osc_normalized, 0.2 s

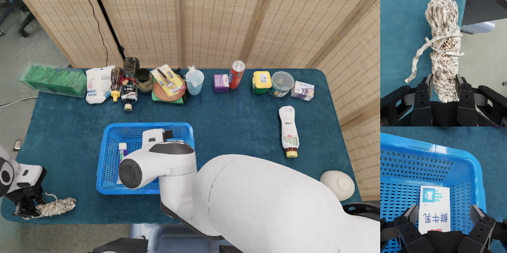R 436 51 102, 44 -21 -87, 10 -95 28, 80. L 199 523 59, -46 -9 -89, -86 -21 47, 33. Camera 226 -19 850, 38 2 -93, 6 -100 0

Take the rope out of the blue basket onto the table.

[0.000, 0.000, 0.000, 0.000, 0.000, 0.000, -0.89, -0.002, 0.003, -0.033, 0.000, 0.000, 0.000, 0.57]
